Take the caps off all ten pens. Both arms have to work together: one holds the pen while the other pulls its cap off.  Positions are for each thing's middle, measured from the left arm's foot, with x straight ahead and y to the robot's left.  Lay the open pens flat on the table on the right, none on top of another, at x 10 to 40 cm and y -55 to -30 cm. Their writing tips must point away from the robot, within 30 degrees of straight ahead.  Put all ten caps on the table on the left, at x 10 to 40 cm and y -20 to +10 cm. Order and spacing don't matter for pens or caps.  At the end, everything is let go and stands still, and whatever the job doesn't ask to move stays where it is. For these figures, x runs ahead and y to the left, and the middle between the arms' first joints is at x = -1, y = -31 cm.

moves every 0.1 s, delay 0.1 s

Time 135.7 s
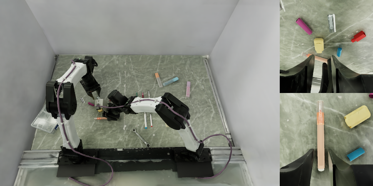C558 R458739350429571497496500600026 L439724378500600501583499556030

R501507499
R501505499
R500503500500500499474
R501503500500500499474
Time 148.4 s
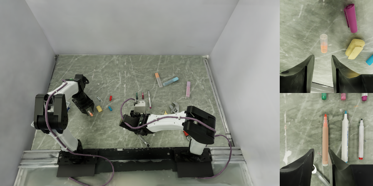C558 R502729343495571570600501505025 L430732358500600503573498568030

R525478515499506497500 L501477495497500500500
R535498526498511495500 L501493492495500500500
R536503532498513496500 L501497496496500500500
R533503533498514497500 L502498501
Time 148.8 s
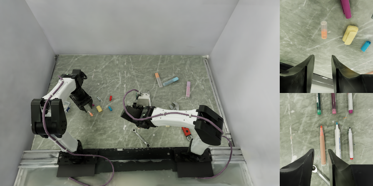C558 R507720349500571570600502497025 L430725357500600502573499568030

R530503533499514498500 L502498504
R527504533499514498505 L501499505
R526504534499515499505 L501500503
R525503535499515499505 L501502501
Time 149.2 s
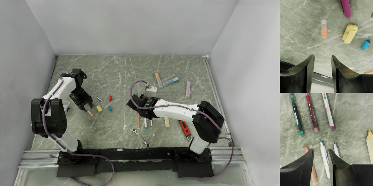C558 R516721361513572568598501480028 L430724357500600502573499568030

R525502535500516500500
R526502534500516500500
R526503534500516500500
R527502534500516499500
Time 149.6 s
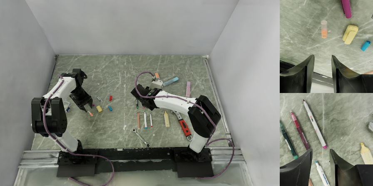C558 R524722373525572565593501464031 L430724357500600501573500568030

R527502535500517499500
R527502534500517499505
R527502534500517499505
R528502533500517498505
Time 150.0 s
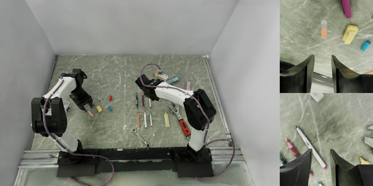C558 R531723385535572559585501448033 L430724357500600501573500569030

R529502533500517498500
R529502532500517498500
R530502531499517498500
R530502531499517498500
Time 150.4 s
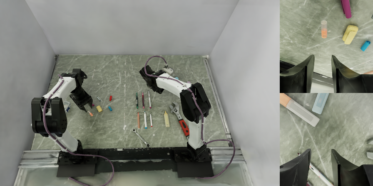C558 R538723397545572552575502434036 L430724357500600501573500569030

R530502530499518498500
R531503529498518498500
R530504526498517498500
R523503515497512497500
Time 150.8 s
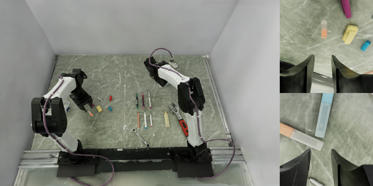C558 R546724409553572544562503421036 L430724357500600501573500569030

R520509508497511497500
R515512504497510497500
R514514506498510497500
R512514505498509498500
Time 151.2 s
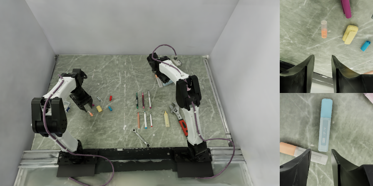C558 R550726415557573538554502416036 L430724357500600501573500569030

R513513501498507498500
R511510499498505498500
R508508498499504498500
R505509499499503498500
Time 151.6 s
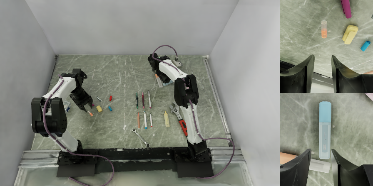C558 R553730417560573533547501412036 L430724357500600501573500569030

R505510499499503498500
R505511499499503498500
R505508498499502498500
R505504498499502498500
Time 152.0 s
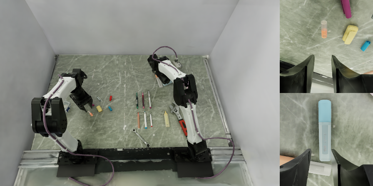C558 R553733417561573532545501411036 L430724357500600501573500569030

R505501499
R505501499
R505501498
R505502497499501497500
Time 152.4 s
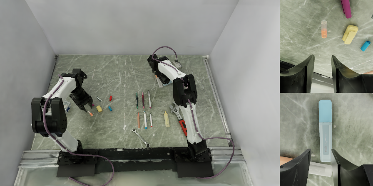C558 R553734418561573531544502410036 L430724357500600501573500569030

R505502497
R504501498
R502501498
R501501498
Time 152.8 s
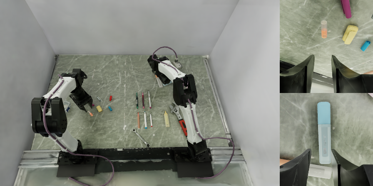C558 R554734417562572531544501410036 L430724357500600501573500569030

hold
hold
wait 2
R503511498499498500500
R506522497
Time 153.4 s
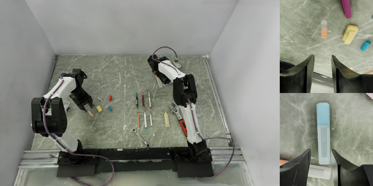C558 R554734417563571531544500410036 L430724357500600501573500569030

R506524496
R502515502
R498503508504498502500
R497502506502498502500
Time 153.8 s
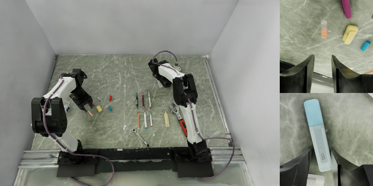C558 R556740415564571529544497410036 L430724357500600501573500569030

R498502503501498502500
R497502502500498502500
R498501501
R497502501
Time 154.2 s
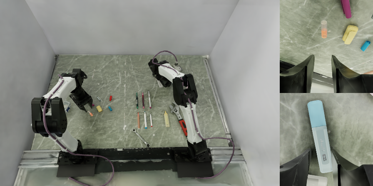C558 R556740416564570530544499410036 L430724357500600501573500569030

R497502501500498502464
R498502500500499502464
R498487498499499502475
R498472497499500502478
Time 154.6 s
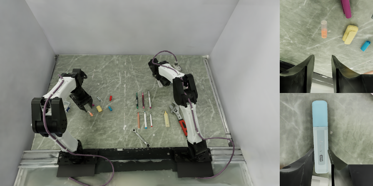C558 R556740417564570532545500411023 L430724357500600501573500569030

R498457497498500502478
R498457499499500502478
R498444502
R499439501
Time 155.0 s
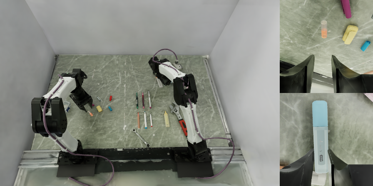C558 R556736416563571530545497411023 L430724357500600501573500569030

R499439500
R490449490503495501490
R482464476503491501490
R474474465502483501490
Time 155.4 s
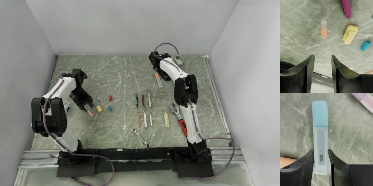C558 R556727416563572530546496411023 L430724357500600501573500569030

R465477468504478502490
R456478475507473504490
R455480480508472505490
R457482481508472505490 L508498501
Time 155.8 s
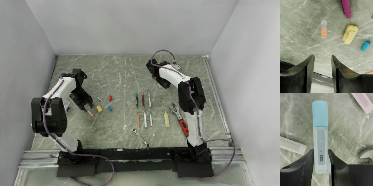C558 R550726401557573538562491422023 L430724357500600501573500569030

R457482482508472505490 L517496503500501500500
R456483482508471505490 L529493505500502500500
R455483480508471505490 L537492505500502500500
R455483479507471505490 L540494504498501500506
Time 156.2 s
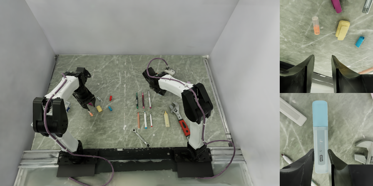C558 R542726390544574551581492442023 L436722359500600504575498566030

R455483479507471505490 L540495502497500500506
R455483478507472506490 L539495502497499500507
R455484477506472506490 L539494502497499500500
R454484475506472506490 L539494502497499500500
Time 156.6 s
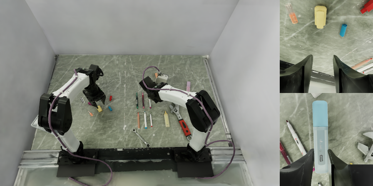C558 R533726380527574561594493466023 L449719362500600504579497562037

R454484475506471506490 L539494502497499500500
R454485473505471506490 L539494502496499500500
R454485473505471507490 L538494501496499500500
R453484472505472507490 L538494501496499500506
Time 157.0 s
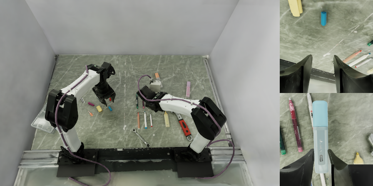C558 R524727370509575566600494493023 L463716364501600505581496559038

R453485471505472507490 L538495500496499501506
R453485470504471507490 L538495500496500501506
R454485471504472507490 L536495500496500501500
R463484480504479507490 L524498498496499502500
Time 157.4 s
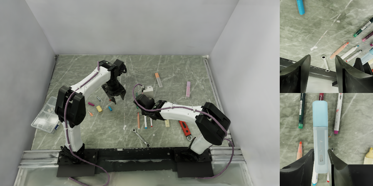C558 R515727359490575566598495520023 L476713367502600504582496556044

R465484483504482507490 L518504494496498502500
R468484485503484507490 L513510492496498502500
R468484484503484507490 L513512492497499502500
R470484484503485507490 L514512493497500501500
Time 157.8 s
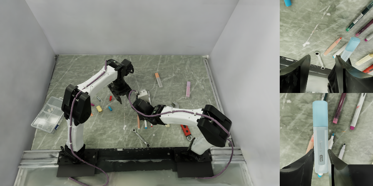C558 R509727353479575562593495537023 L483713366502600503583497556045

R472484487503488508490 L510512495
R475484490503490508490 L506511496
R476484491503492508490 L504512497
R477483492503493508490 L503513496
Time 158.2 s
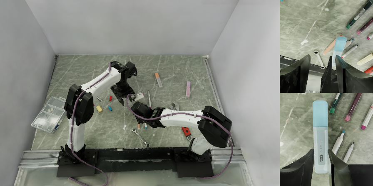C558 R505728349472575559588496547023 L486715364502600501584498555045

R476483492503493508490 L502515494
R477483492503493508490 L501517493
R479483494503494508490 L500515493
R481483496503495508490 L500512495
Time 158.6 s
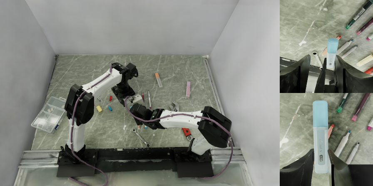C558 R503728347469575558586496551023 L487717363502600502584498555045

R482483498503497508490 L499509496
R483482499503497508490 L499508497
R483482499503498508490 L498508496
R483483499502498508490 L498508496
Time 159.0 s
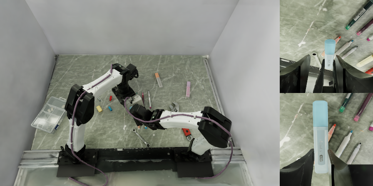C558 R503728346468575558585496553023 L487718363502600502583498555045

R485484499502498507490 L498507496
R488488501502499505490 L499503498
R492491502501500503490
R494493502
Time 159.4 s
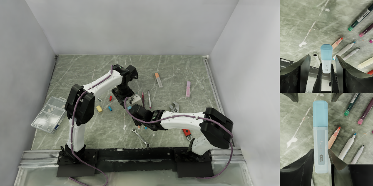C558 R500725345463573558584499555023 L487719362501600500583499556045

R496494502
R497496502
hold
hold
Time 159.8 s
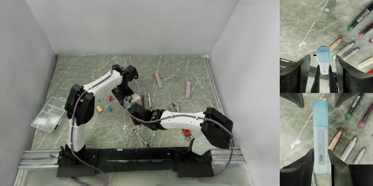C558 R498723346462571558584500555023 L487719362501600500583499556045

hold
L505513493
L509525487500499501500
L510525487
L510515494
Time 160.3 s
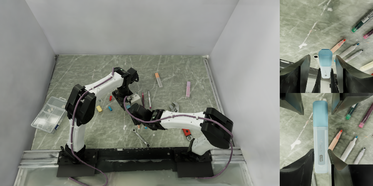C558 R498723346462571559584500555023 L487724359499600498583501556045

R501502500 L507504504503498498500
L503501507503498499500
L500501505
R501502500 L499500504
